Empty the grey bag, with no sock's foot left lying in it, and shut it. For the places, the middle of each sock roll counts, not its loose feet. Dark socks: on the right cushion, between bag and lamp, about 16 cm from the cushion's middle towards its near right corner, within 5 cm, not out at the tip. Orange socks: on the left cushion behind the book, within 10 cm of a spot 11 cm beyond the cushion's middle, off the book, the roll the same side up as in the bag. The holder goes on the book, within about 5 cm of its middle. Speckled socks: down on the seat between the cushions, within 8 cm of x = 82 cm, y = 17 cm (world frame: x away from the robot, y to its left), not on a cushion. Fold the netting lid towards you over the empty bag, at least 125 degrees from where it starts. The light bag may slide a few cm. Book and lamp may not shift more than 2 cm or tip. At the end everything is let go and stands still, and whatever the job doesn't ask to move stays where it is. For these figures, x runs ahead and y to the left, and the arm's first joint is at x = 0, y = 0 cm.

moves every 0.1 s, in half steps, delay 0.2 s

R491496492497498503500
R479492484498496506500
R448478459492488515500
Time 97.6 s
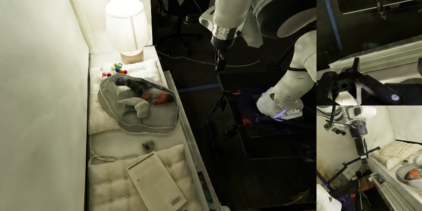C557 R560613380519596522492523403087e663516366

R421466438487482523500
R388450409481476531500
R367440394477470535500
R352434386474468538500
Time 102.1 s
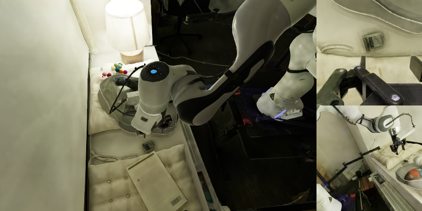C557 R491659315498600497593504537069e595539354

R480516496507478495500
R489500501505488497500
R496490505505494497500
R500488506504496498500
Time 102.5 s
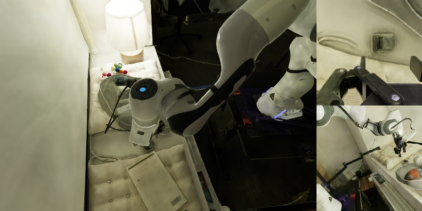C557 R488665312499600498586502550069e589545352

R502490507
R505492507
R505492507
R503494505
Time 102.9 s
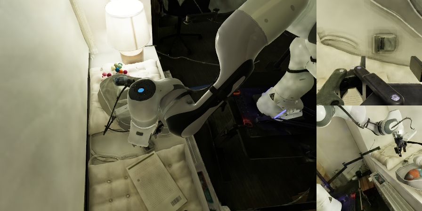C557 R487664312499600499585501552069e588546352

R502496504
R502496504
R502498501
hold
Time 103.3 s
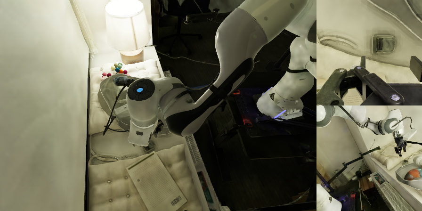C557 R487664313500600500585500553069e588546353

hold
hold
hold
hold
hold
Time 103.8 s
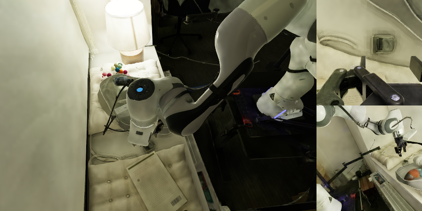C557 R487664313500600500585500552069e588546353

R502512501
R503524503
R503558503
R503588505
R497608503
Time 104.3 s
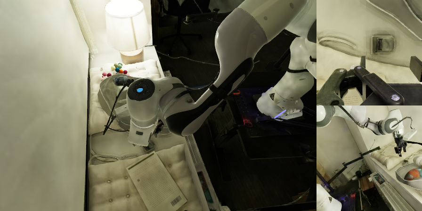C557 R488665313500600500586499552069e587547353

R493614502
R489596501
R486576501
R484556500
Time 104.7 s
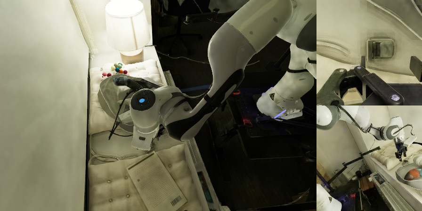C557 R490679314502600501585498552069e584551352

R480544498
R480530498
R482526500
R484526500
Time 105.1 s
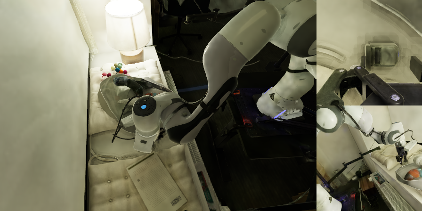C557 R490684314502600500585498552069e582554352

R484526500
R484526500
R487524502
R490518502500500503460
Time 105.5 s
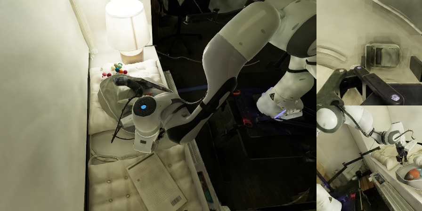C557 R489685314501600500586499552069e581555352

R491504498502500501460
R494492495500500500460
R498490496500500500460
R504480498501500498460
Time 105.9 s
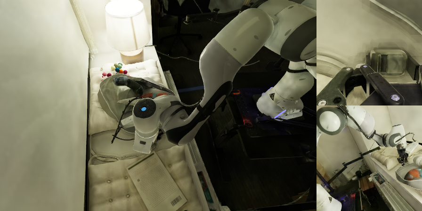C557 R487688314500600500586500552052e580558352

R504466501501500498460
R507434501501500498460
R511404502
R518370500
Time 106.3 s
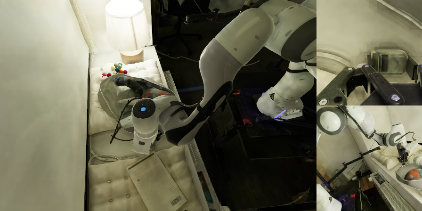C557 R486686313498600500585502552052e581556352

R524348497
R528368495500500494490
R532394497498502493490
R534438501498502493490
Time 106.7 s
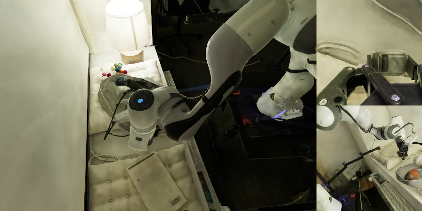C557 R484669312497600501585502552052e585550352

R534472503497502492490
R534490503497502492490
R534494503497502492490
R531492504497502492490
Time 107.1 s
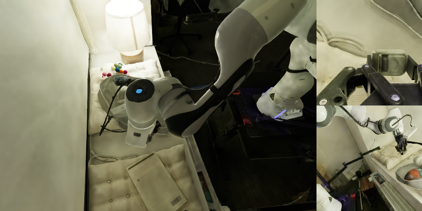C557 R484662312497600502585502552052e588546353

R530490502497502492490
R526488501497500495490
R520488502
R513490501
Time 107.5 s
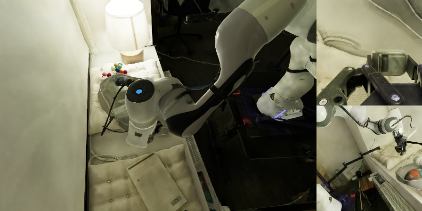C557 R487662312499600501586500551052e588546353

R507494501
hold
hold
R497504500
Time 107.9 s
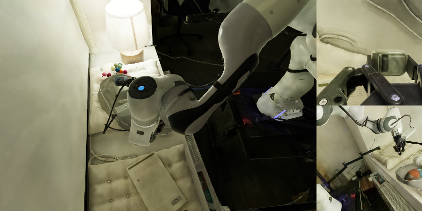C557 R489661312500600500586500551052e589544354

R496504499
R496504499
R496502499
R496502499
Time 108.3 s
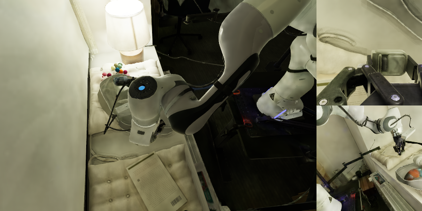C557 R489661312500600500586500552052e590544354

R496502499
R496502499
R496502499
R496496486499502502490
R498490475497504503490
R505472437496508507490
R510456404494514510490
R517450363494518513490
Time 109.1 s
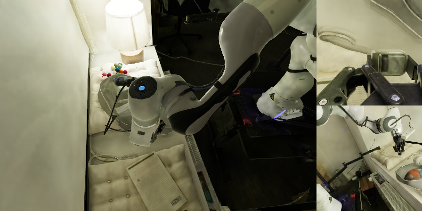C557 R489660310500600499585500552052e590543353

R524450337494522516490
R523472334494522516490
R520496344494520516490
R512530383497516513490
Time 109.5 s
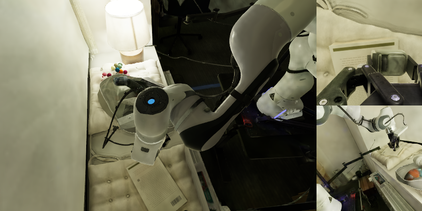C557 R493654288495600495589507546052e592543348

R500558418501512511490
R487568454503510508490
R479568476503508508490
R474554490503506508490
